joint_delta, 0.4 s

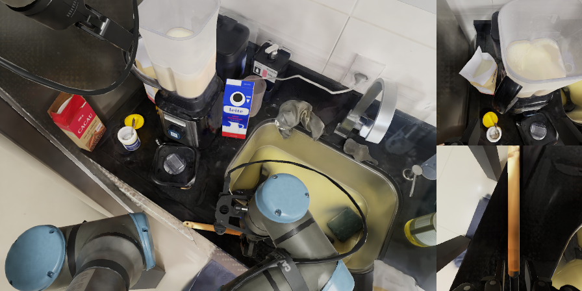R joints -28 -92 -133 -42 95 -51, 285 5 219, -5 11 -99, 91 40 0, 25. L joints -45 -54 -111 -85 71 41, 374 363 581, 48 0 -88, 0 -100 0, 88. Camera 146 -5 939, 37 24 -89, 55 -84 0

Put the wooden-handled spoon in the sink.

R509482497510488509501
